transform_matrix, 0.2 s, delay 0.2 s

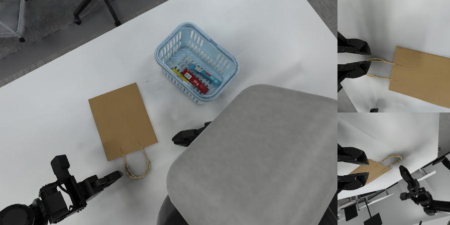R 173 19 75, 32 90 -31, 53 10 84, 18. L 166 265 42, -7 -52 -85, 10 -85 51, 13. Camera 161 56 845, 15 -8 -99, -49 -87 0
right matrix: -0.788 0.527 0.319 0.173 0.432 0.103 0.896 0.019 0.439 0.844 -0.308 0.075; gripper: 0.018
left matrix: 0.993 0.102 -0.067 0.166 0.052 -0.852 -0.521 0.265 -0.110 0.514 -0.851 0.042; gripper: 0.013

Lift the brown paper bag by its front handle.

right matrix: -0.787 0.527 0.320 0.173 0.432 0.102 0.896 0.019 0.439 0.844 -0.308 0.075; gripper: 0.017
left matrix: 0.993 0.094 -0.071 0.166 0.043 -0.848 -0.528 0.262 -0.110 0.521 -0.846 0.038; gripper: 0.012
